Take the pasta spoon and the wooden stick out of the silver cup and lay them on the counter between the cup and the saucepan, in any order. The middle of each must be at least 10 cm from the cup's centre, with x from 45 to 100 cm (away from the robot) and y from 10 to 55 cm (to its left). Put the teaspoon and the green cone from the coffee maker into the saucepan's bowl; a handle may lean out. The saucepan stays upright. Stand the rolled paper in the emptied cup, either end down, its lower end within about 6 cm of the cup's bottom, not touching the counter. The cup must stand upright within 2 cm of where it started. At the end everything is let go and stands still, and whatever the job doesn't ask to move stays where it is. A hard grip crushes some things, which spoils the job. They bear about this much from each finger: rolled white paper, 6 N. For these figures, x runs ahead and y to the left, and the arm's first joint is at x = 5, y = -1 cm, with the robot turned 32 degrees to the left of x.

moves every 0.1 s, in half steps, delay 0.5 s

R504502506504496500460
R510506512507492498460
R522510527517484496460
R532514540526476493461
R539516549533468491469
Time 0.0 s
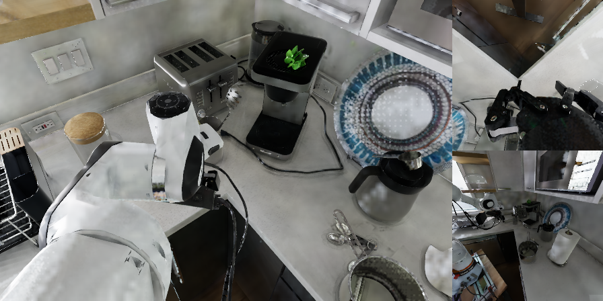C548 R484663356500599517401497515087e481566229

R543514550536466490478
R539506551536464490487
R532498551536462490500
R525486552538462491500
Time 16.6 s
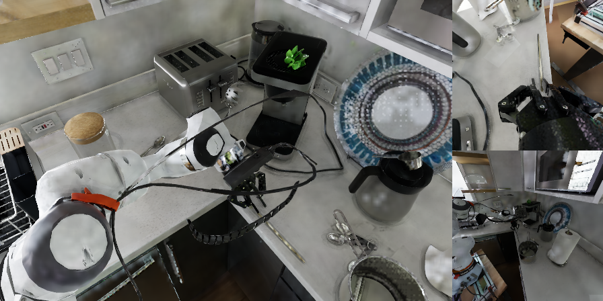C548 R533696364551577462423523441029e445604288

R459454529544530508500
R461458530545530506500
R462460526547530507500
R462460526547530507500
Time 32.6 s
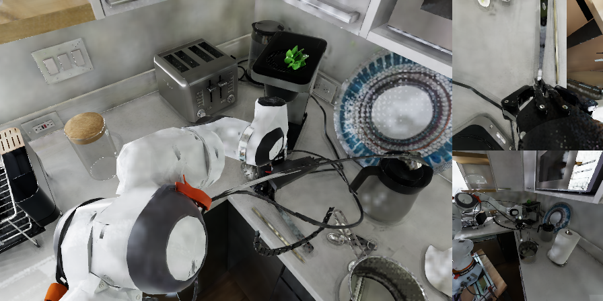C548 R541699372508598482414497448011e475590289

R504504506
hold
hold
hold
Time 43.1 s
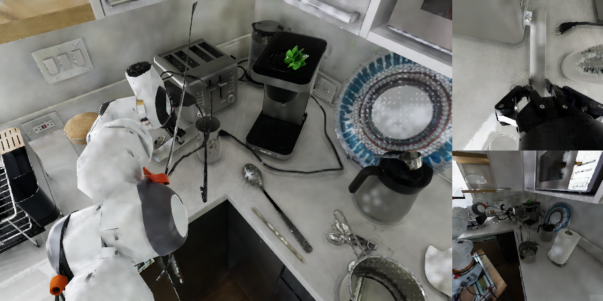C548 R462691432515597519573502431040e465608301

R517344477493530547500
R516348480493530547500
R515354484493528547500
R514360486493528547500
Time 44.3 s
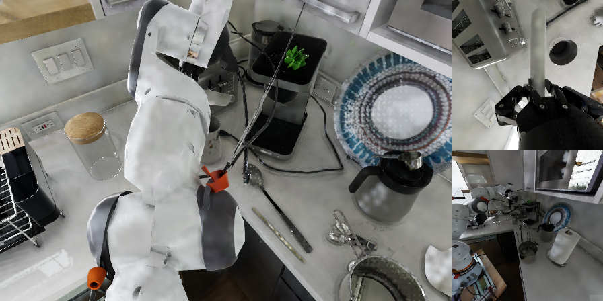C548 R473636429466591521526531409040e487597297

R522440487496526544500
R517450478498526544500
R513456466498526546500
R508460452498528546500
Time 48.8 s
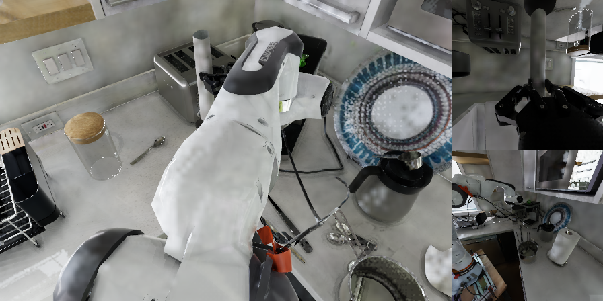C548 R492612418428526565433500426040e497574266

R500506500
R500512500498502499500
R498530499496502499500
R499546497495502496500
R499562497
R498574495
R498582495
R498584495
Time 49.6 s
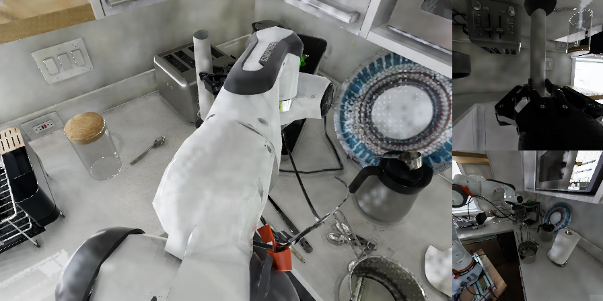C548 R492613419428526564433500425040e497574266

R498588495
R500592496
R500598496
R500596496
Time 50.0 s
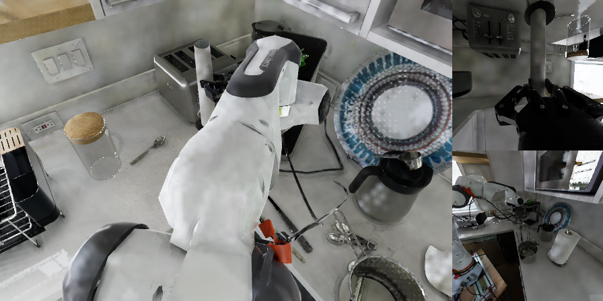C548 R492621419428527563434499425040e497575268

R500572496
R500564496
R500554496
R500550496
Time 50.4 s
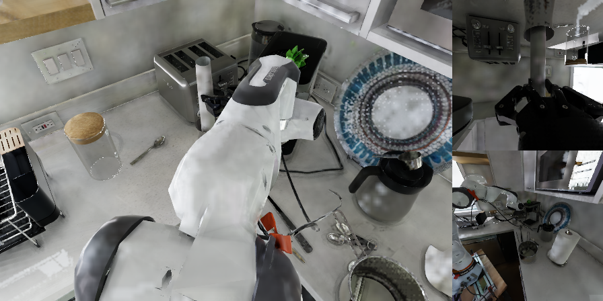C548 R492633419427527563434499425040e498577272

R500544494
R500540494
R500536494
R500532494
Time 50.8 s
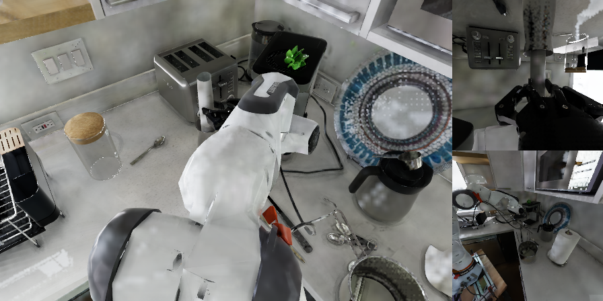C548 R492644419427527563434499425040e499579275

R500532496
R500530496
R500530494
R500528494
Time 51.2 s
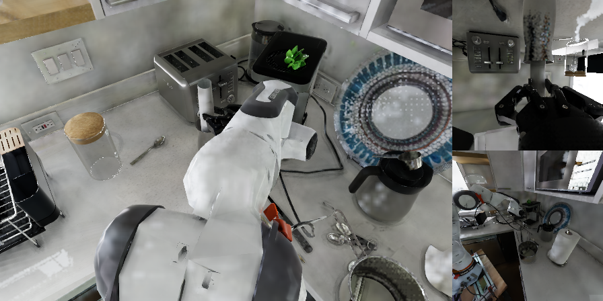C548 R492649419427527563434499425040e500580277

R498522493
R498516493
R498512493500504496526
R498510493500504496526
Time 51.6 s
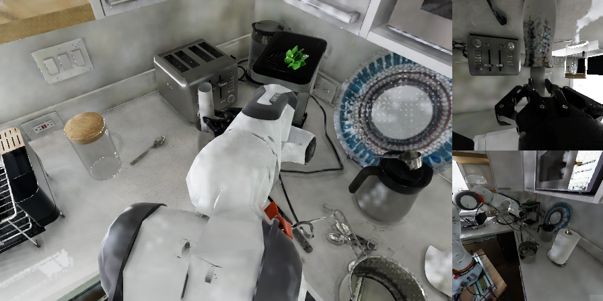C548 R492653419427526563434499425040e500581278

R498510493499504497523
R498510493499504497515
R499504491499502497506
R498500493
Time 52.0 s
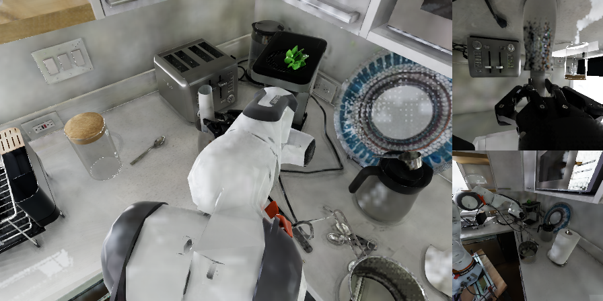C548 R492654419427526563434499425041e500582279

R500494494
R500492494
R500494496
R500498496
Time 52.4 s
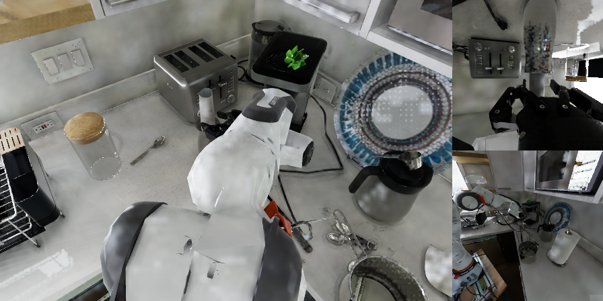C548 R492656419428527564433500426066e500582279

hold
hold
hold
hold
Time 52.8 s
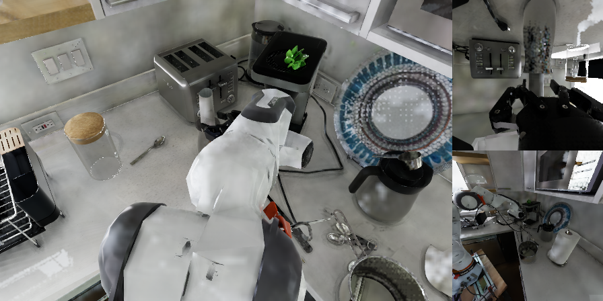C548 R492656419429528564433500426066e500581278

hold
hold
R508498497
R515496489
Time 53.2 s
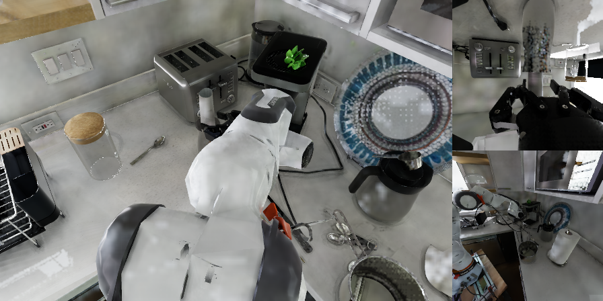C548 R492656418429528565433500426066e500581277

R531488473
R545480455
R545474438500494496484
R539468425501488492484
R506470427503478482487
R475472431504470474500
R445478443504464467500
R427484451503462465500
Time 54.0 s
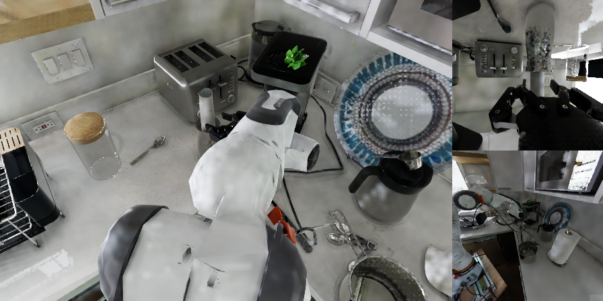C548 R497655416430528566432500427065e501580276

R416488457503462463500
R413490463504462461500
R417494464505462459500
R424494469505464457500
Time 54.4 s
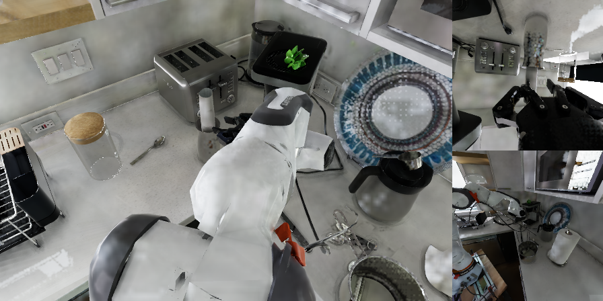C548 R500651408428534560438508422050e500576270

R430494471505464457500
R431494474505466457500
R434494477505466457500
R437496480505466457500
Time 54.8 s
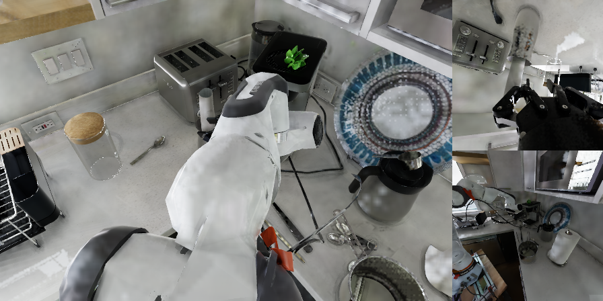C548 R487648402425547547457520412050e497574266

R440496484505466457500
R441498486505466459500
R444500490505466459500
R446502490505468459500
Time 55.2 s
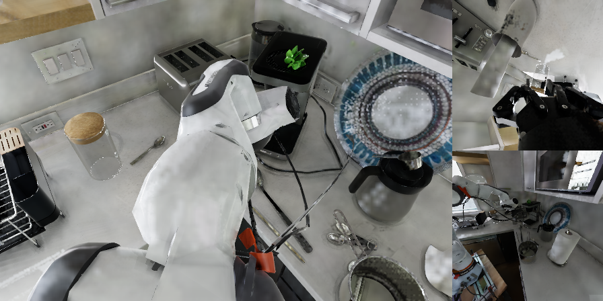C548 R475648396429561535480529407050e493572262

R447506493505468459500
R449506494505470459500
R453510495503470458500
R456512496503470458500
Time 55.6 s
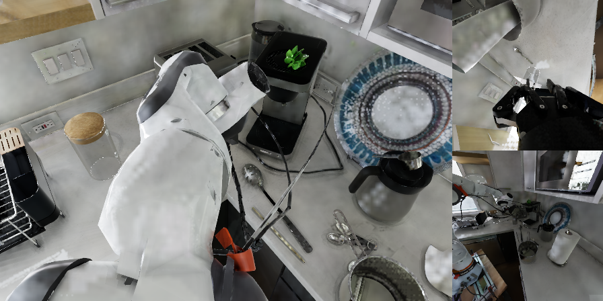C548 R465648392438575524505535406050e490571260

R461520500505470459500
R466526506504472461500
R471538519504472461500
R473546531504472461500
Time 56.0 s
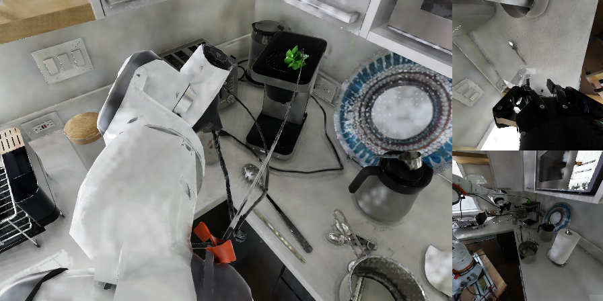C548 R456649389452586517530534411050e487570260

R476558553503474463500
R476564570502476467500
R480568587502482473500
R484568599502486477500
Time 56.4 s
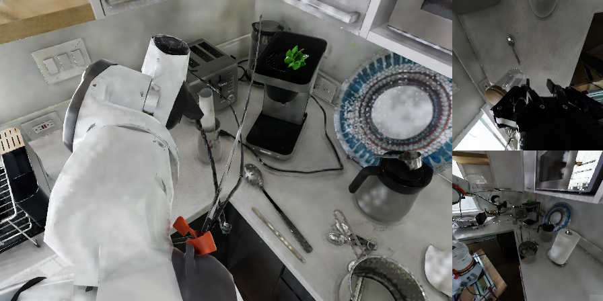C548 R450652386468594512553528420050e484571260

R488564606500492483500
R489562609501494485500
R490558612500498489500
R490556612499498491500
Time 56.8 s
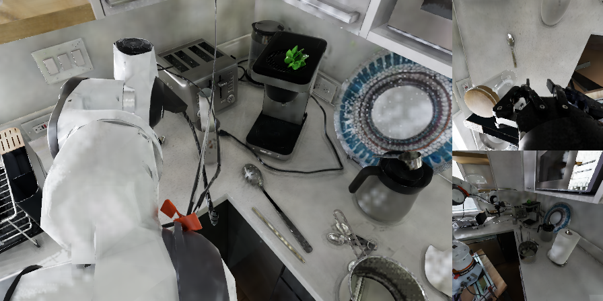C548 R446659389485598511569519431050e482573266

R493554610499500491500
R495554609497502492500
R497554604497502492500
R497550597497502492500
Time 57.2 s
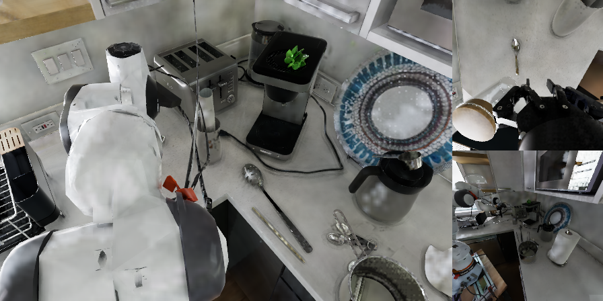C548 R445667400492599512576514436050e480580278

R499544581497502492500
R499538570496502494500
R499532559496502494500
R499526553498500493500
